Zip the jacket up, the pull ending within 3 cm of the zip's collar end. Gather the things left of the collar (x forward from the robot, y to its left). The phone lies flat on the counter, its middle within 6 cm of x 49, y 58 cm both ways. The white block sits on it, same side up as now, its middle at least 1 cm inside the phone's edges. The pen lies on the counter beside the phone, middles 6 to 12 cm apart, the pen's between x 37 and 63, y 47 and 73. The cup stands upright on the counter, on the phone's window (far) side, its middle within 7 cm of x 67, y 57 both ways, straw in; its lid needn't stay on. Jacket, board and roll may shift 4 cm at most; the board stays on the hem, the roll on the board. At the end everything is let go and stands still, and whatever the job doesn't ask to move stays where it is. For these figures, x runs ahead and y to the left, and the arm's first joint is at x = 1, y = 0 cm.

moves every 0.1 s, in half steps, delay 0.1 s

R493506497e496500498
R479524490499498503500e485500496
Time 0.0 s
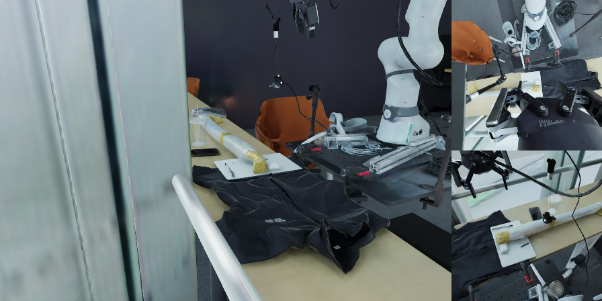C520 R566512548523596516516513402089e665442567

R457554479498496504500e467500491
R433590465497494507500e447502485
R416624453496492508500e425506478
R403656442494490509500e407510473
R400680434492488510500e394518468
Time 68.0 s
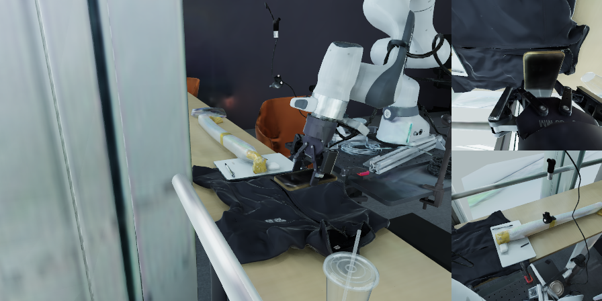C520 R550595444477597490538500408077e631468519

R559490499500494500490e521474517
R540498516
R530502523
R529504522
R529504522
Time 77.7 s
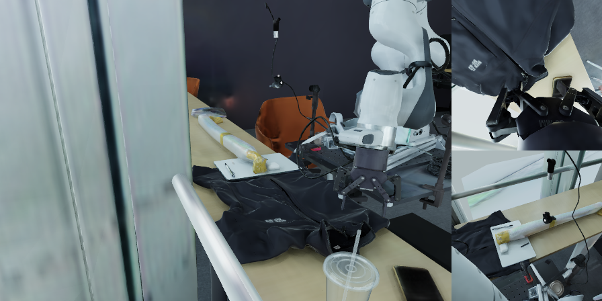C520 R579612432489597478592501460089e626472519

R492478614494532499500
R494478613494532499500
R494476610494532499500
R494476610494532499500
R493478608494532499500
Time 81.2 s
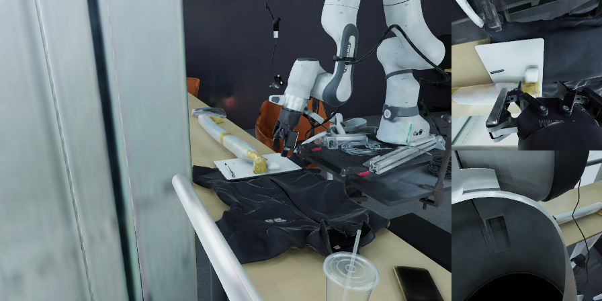C520 R546613540477597496520501402089e618459554

R504494517498494504500
R504496517498494504500
R503496515498494504500
R503496512498494504500
R504496507498494504500
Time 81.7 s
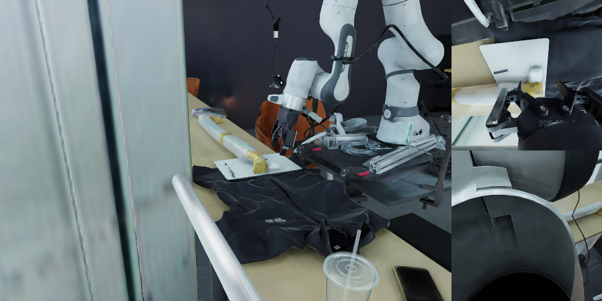C520 R545613543477597496519501402089e618459556

R505496504498494504500
R506496501498492504500
R506496501498492504500
R506496501498494504500
R507496503498496504500
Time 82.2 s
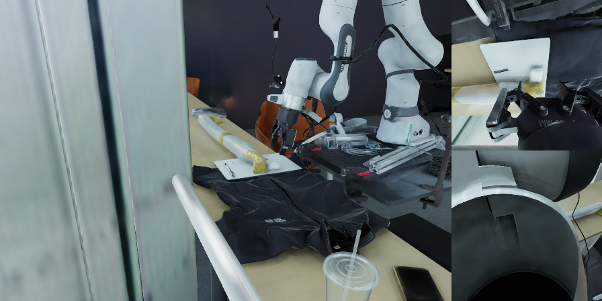C520 R545613543476597495521500402089e617459557

R509498503
R508498502
R507498500
R504496499
R502496499
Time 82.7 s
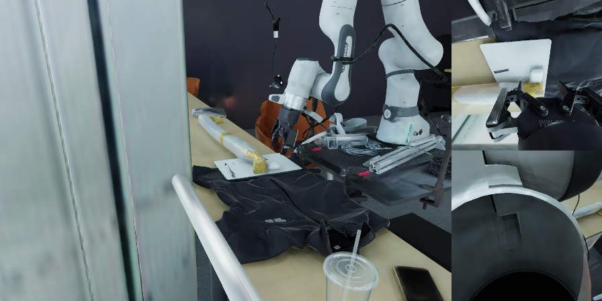C520 R546613543475597494522500403089e617459558

R500496500
R500494500
R500496500
R500496500
R500496500
R500496500
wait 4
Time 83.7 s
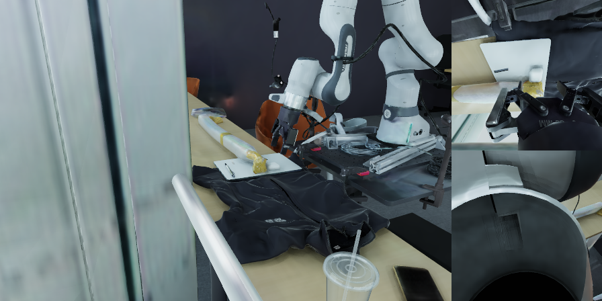C520 R546613543474597494522500403089e617459558

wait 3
R492528498500502500483
R483558497500502500483
R478568496500504500485
R469576494
R465578495
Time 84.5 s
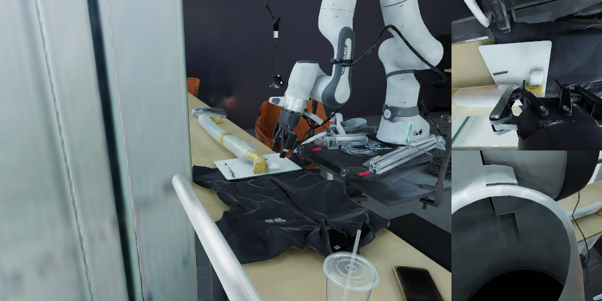C520 R546618543476597494522500402072e614462557

R465570495
R468562495
R472548495
R475536495
R478526496
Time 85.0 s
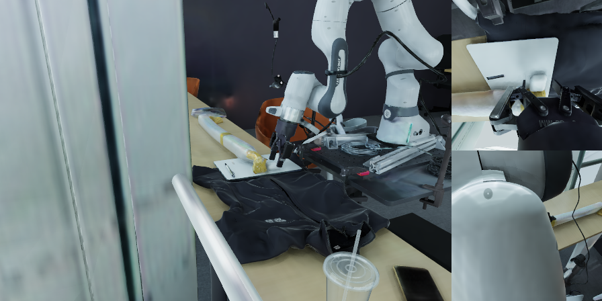C520 R544625543476597495522500402072e608468555

R481520496
R483518497
R483518497
R488518496
R492514498
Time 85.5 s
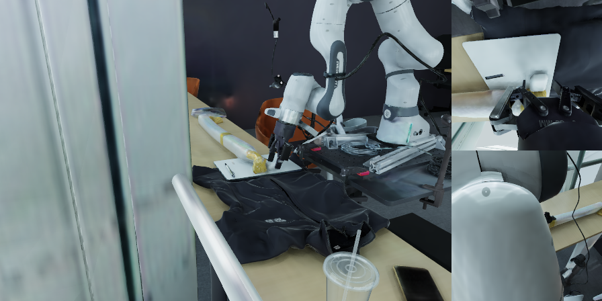C520 R542627543475597495521500402072e606470555

R494510499500500500460
R497502499500500500460
R498498501500500500460
R501494502500500500460
R507498503501500497460
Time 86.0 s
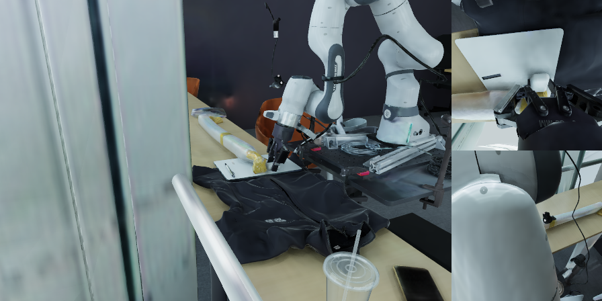C520 R541628542474596494521500402045e605472554

R507498503501500497460
R507498503501500497460
R507498503501500497460
R507498503
R507498503
R507498503
R507498503
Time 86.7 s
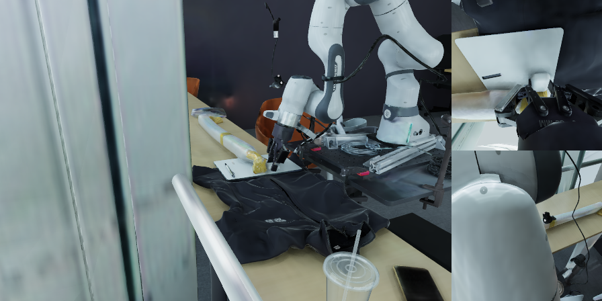C520 R541628542474596494521500402045e606471554

R517462486
R527428472
R533416444
R535416423
R537426412
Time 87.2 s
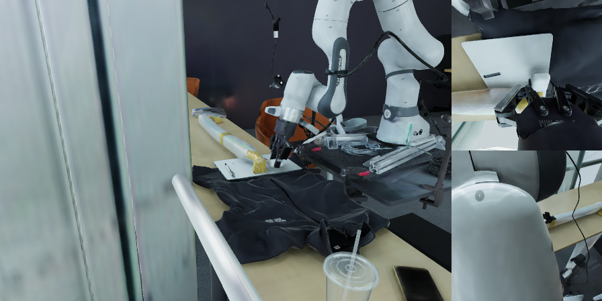C520 R544621537476597495521500402045e611466552

R537440408
R536448411
R533454413
R530460412499494503490
R529464411499486503490
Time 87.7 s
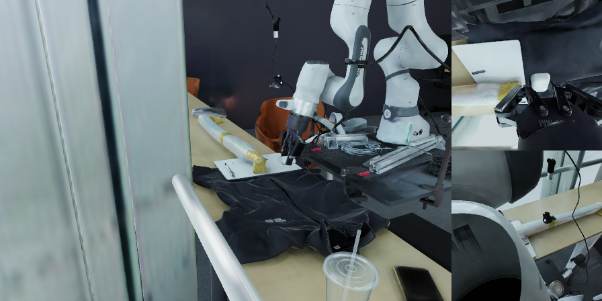C520 R552613520477597495522500402045e622459543

R527468412498482504490
R527474412498478504490
R526478410498474504490
R525482408498472504490
R525484404499468503490
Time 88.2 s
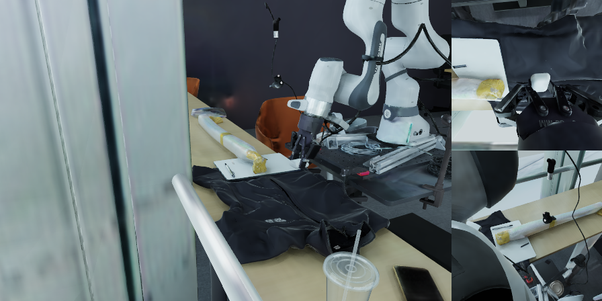C520 R559611504477597491534500406045e628458538

R522486401499464503490
R518488398501462504490
R516488398499462506490
R515492396499462506490
R515494396501462504490
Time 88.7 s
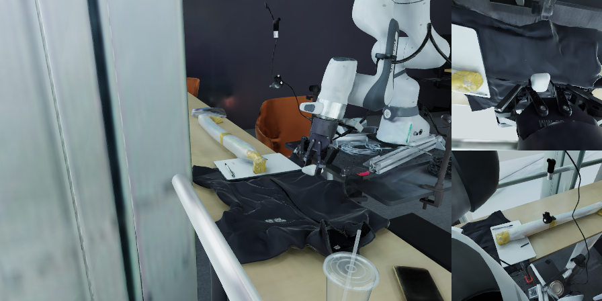C520 R566609487480597487551499414045e630458535

R516498395501462504490
R515502393501462504490
R515504393499462506490
R516506391499462506490
R516508391499462503490
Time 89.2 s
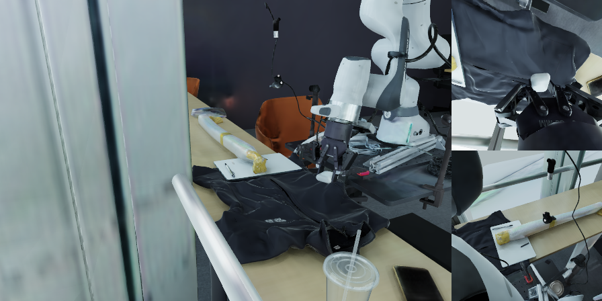C520 R572608470482597483567499426045e631459532

R516508391499462503490
R515508389498462504490
R513508387498462504490
R513508390498462504490
R515508389498464504490
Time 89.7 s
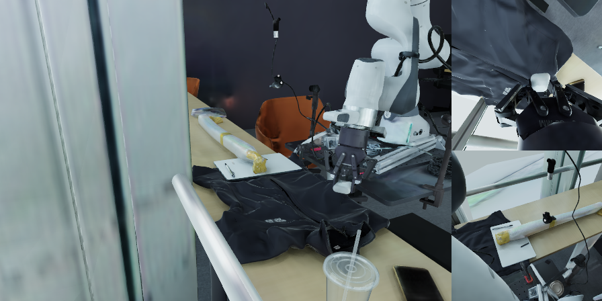C520 R579608453487597480581499441045e631462528

R515508389498464504490
R515510389498464504490
R515510386498462504490
R517512385498462504490
R517512385498462504490
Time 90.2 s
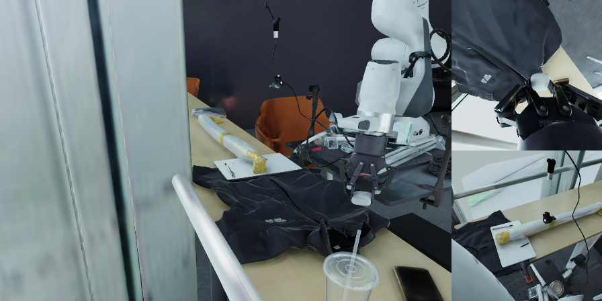C520 R585607436491597478591499458045e629466523

R517518385498464504490
R518522384497466502490
R518526384495468503490
R520534383495476503490
R520540383496484505490
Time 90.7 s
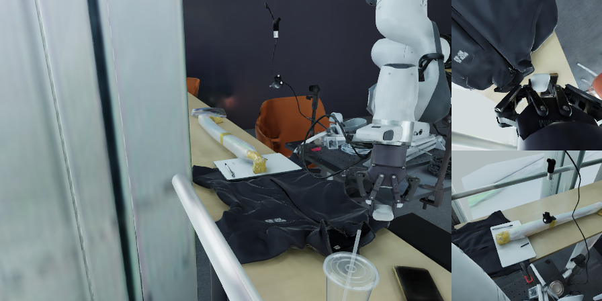C520 R590609419495597476596499474045e627473517

R523544383498490504490
R523548383498492504490
R518552384496496505490
R515554386496498505490
R511560398496498505490
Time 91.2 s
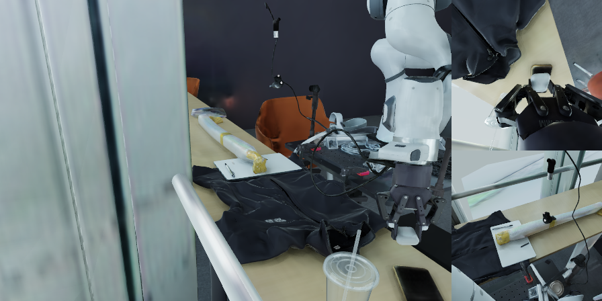C520 R597614403497597476597498478045e628483508

R507562411496500505490
R502562424496500505490
R498554436497500507490
R495548450497500507490
R495542460497500507490
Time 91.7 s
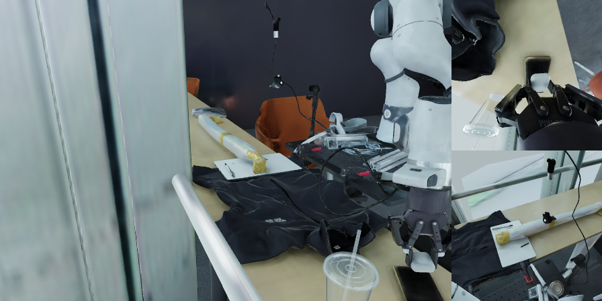C520 R600623394497597476597498478045e629494501

R493538468497498507490
R493534471497498507490
R492532474496498505490
R495532475496498505490
R496532476496498505490
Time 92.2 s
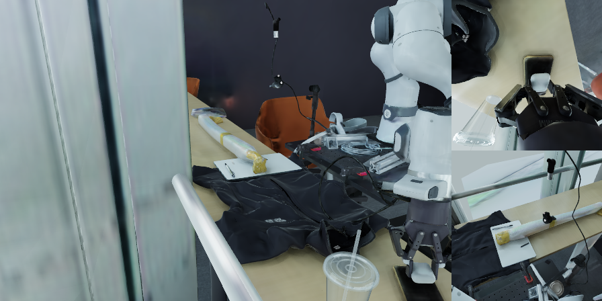C520 R599627392497597476597498478045e629498499

R496528476496498505490
R496524476496498505490
R496518476497498507490
R497514478497498507490
R497512478497498507490
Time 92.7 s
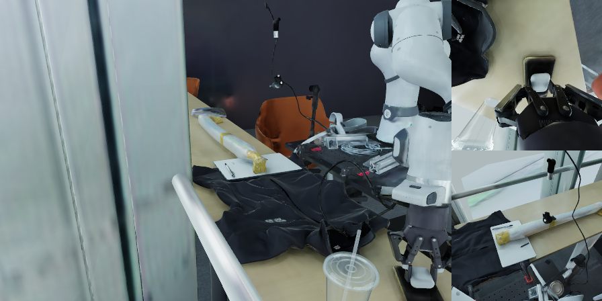C520 R599629392497597477597498477045e629501498

R498512479497498507490
R498512482496498505490
R498510487
R497506492
R496502493
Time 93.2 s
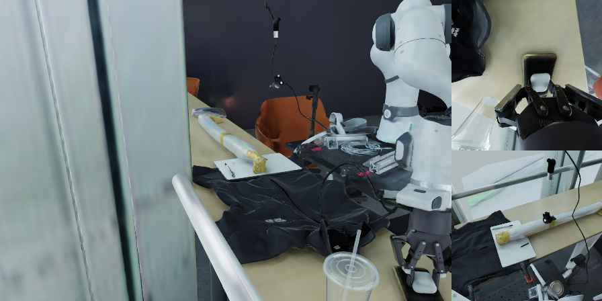C520 R599631390495597476598500479045e630503497

R496498498
hold
hold
hold
R502498503
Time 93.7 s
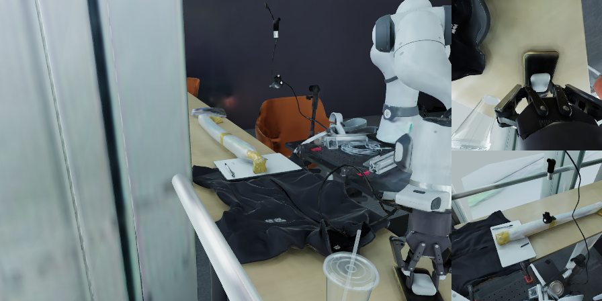C520 R599631389494597475598500479045e630504497

R502500503
R502500503
R502500503
R502500503
R502500503
R502500503
R502498503
R502498503
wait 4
R501498502502500499527
R502498503502500499527
R501498502502500499527
R501498502502500499520
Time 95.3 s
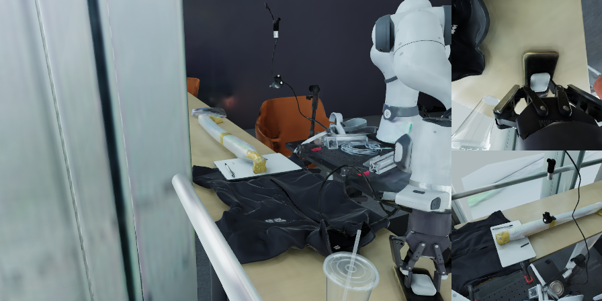C520 R599631389494597475598500478061e630504497

R501498502502500499511
hold
hold
hold
hold
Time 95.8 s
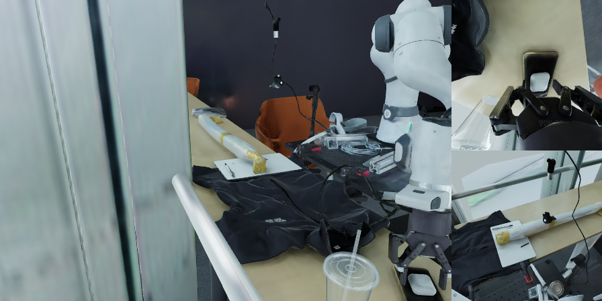C520 R599631389495597475598500478072e630504497

hold
hold
hold
hold
R496458508500502500500
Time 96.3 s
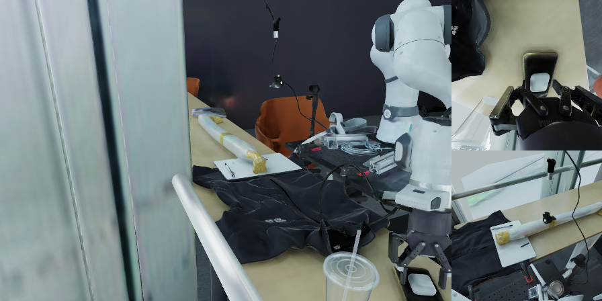C520 R599631389495597475598500478072e630502498

R491418516498504501500
R479410541500514500507
R471416565502524499507
R466436583502530499505
R463454592502534499505
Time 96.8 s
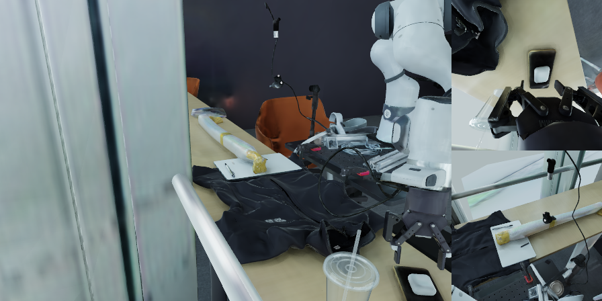C520 R594618394492597475596500471079e630492502

R464460594500534500505
R464462587497534499505
R463464585496536501505
R459464583494536499505
R460466580494536499500
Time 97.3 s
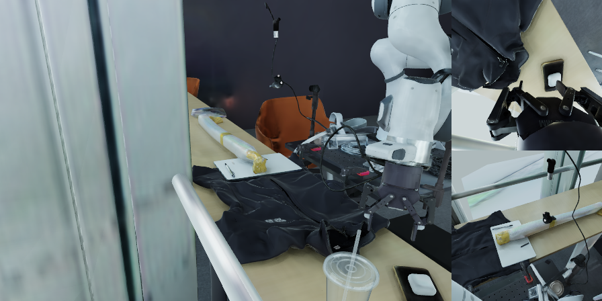C520 R586612411487597480588501452089e631480508

R459470578493540500500
R458474577494544502500
R455480576494546502500
R455484573494548502500
R456488571494548502500
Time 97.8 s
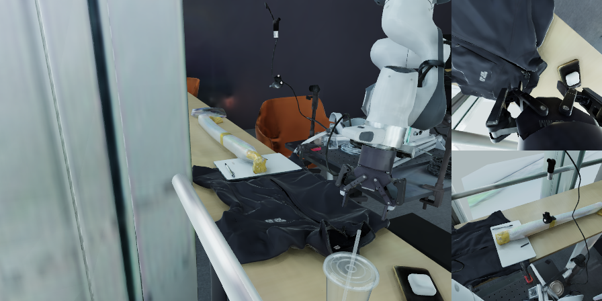C520 R576609427483597484572502431089e632473513

R455490569494548502500
R452492568492548503500
R450492565492548503500
R450492565492548503500
R449492563492546503500
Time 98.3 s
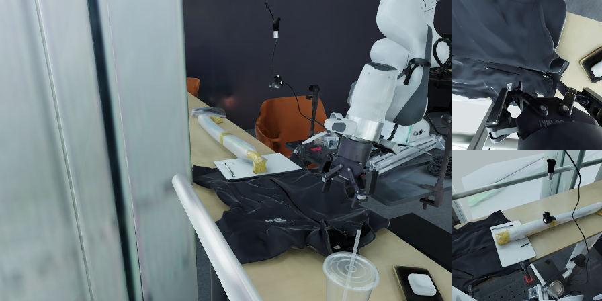C520 R566609443479597491548502412089e634470516

R449492563492546503500
R449492563493546504500
R448492562493548504500
R449492561493548504500
R449492561493546504500
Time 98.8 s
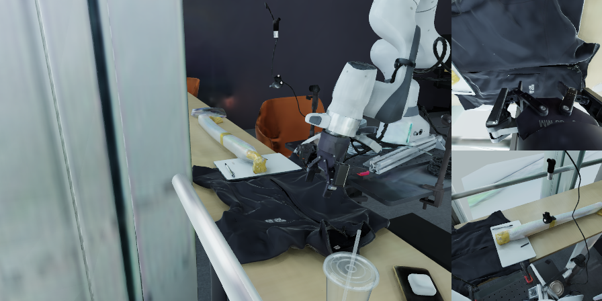C520 R556609459476597497520502402089e633468517

R448492562495546503500
R446492563495546503500
R446492563497548502500
R446492563497548502500
R445494561497548502500
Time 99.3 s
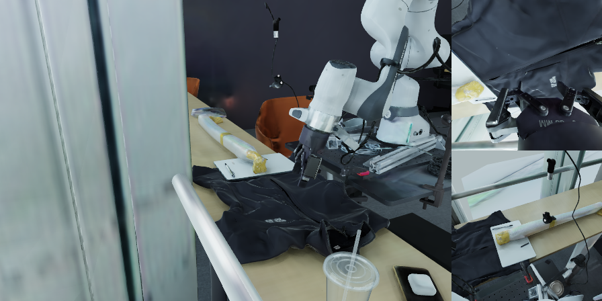C520 R547609474475597504490502400089e632468518

R443496562497546502500
R441498563497546502500
R439502563498546504500
R436504562498546504500
R432504560499548503500
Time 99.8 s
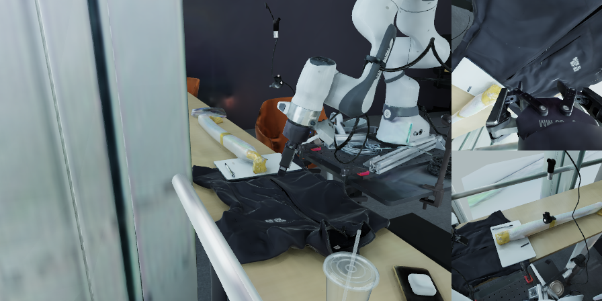C520 R539608489478597511462501408089e630468520

R428506558499548503500
R423504557498546504500
R420504556499546506500
R420506556499546506500
R420506556501546504500
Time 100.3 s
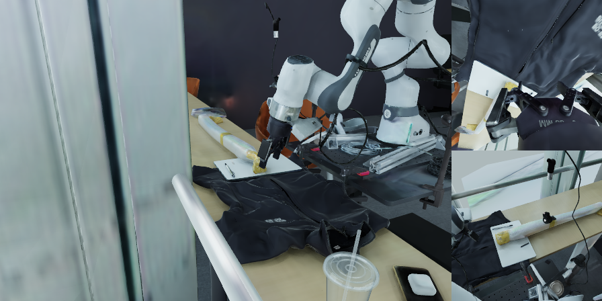C520 R530608505482597517436501423089e626470521

R419506555501546504500
R417506556501546504500
R417506556501546504500
R417508556501546504500
R417510556501548504500
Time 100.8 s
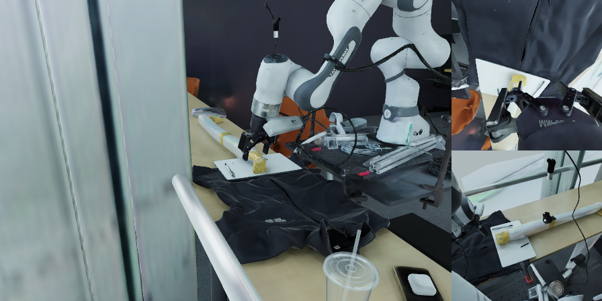C520 R520608520488597522416502446089e620474522

R416510554501548504500
R431510530502534506500
R432512524502524506500
R439514520499518506500
R446512512499512506500
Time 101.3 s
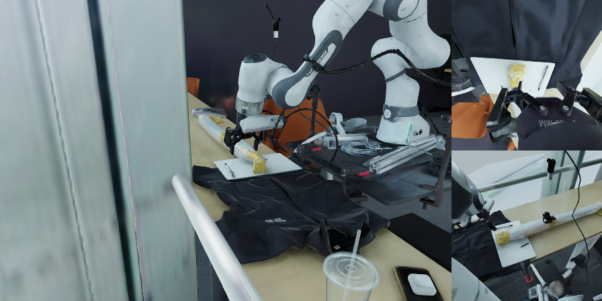C520 R512609531493597525406502466089e614479523

R445512515501512504500
R447510511501510504500
R450510507501510504500
R457510500501508504500
R458510499501506504500
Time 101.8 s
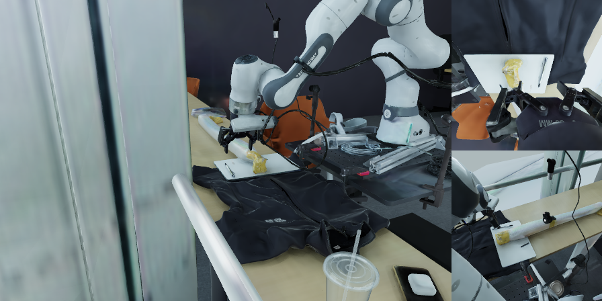C520 R508610536495597525404502472089e611482524

R459510496498506504500
R460510498498506504500
R460508498498506504500
R460508498501506504500
R461508495501506504500
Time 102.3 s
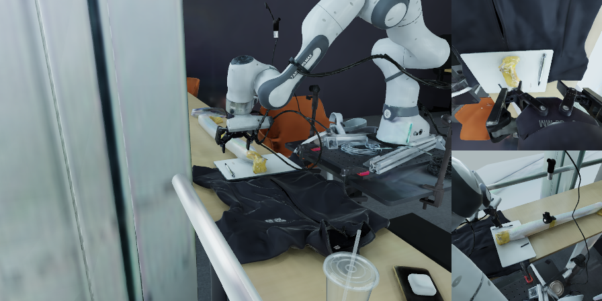C520 R506611539496597525403502476089e609484525

R464508490
R468508488
R469508487
R471506486
R471506486
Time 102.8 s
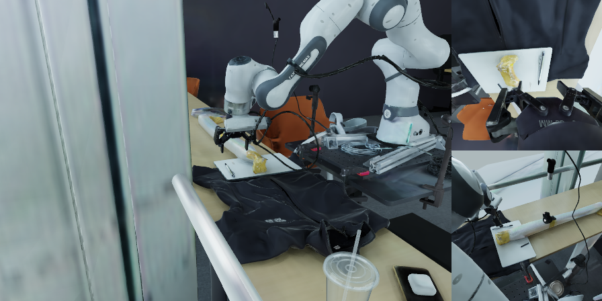C520 R505611540496597526403502478089e608485525

R471504486
R473504489
R481504493
R489504498
R494502499
